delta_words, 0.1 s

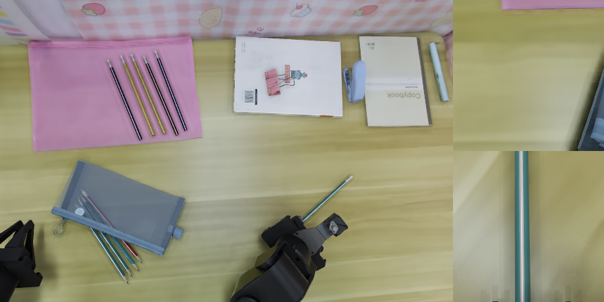R 188 610 -40, 46 80 38, 63 1 -78, 29. L -313 555 -37, -4 65 76, 100 0 4, 14. Camera 624, 6 98 18, 100 -6 0

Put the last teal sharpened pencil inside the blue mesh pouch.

R left 1 down 3 near 1 tipnear 1 ccw 1 close 6 L right 0 tipaway 0
